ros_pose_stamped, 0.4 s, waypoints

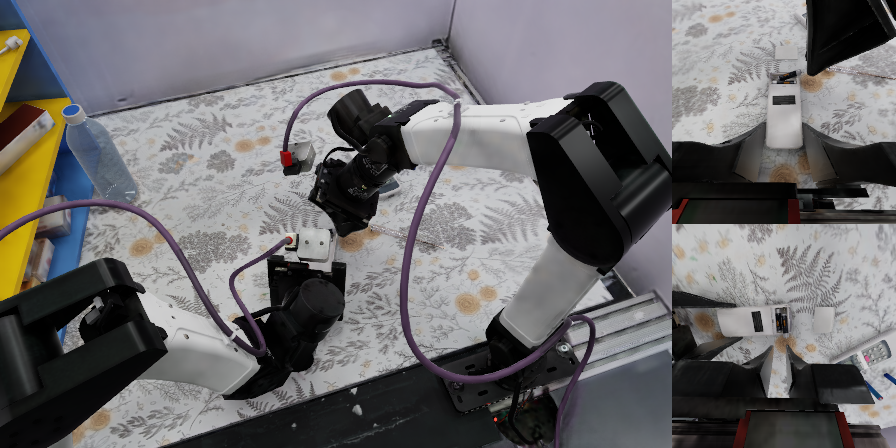R 290 -139 60, 22 47 -86, 88 -48 -4, 20. L 227 -72 22, 85 -38 -37, -41 -91 0, 55. Camera -137 3 702, 55 -17 -82, -31 -95 0
right_pose: {position: {x: 0.2899, y: -0.1395, z: 0.0600}, orientation: {x: -0.831, y: -0.488, z: -0.220, w: 0.152}}
right_gripper: {position: 0.0197}
left_pose: {position: {x: 0.2267, y: -0.0720, z: 0.0220}, orientation: {x: 0.808, y: -0.173, z: 0.551, w: 0.120}}
left_gripper: {position: 0.0547}

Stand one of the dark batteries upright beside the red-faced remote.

right_pose: {position: {x: 0.3016, y: -0.1313, z: 0.0722}, orientation: {x: -0.816, y: -0.495, z: -0.256, w: 0.155}}
right_gripper: {position: 0.0188}
left_pose: {position: {x: 0.2268, y: -0.0718, z: 0.0220}, orientation: {x: 0.808, y: -0.173, z: 0.551, w: 0.119}}
left_gripper: {position: 0.0399}
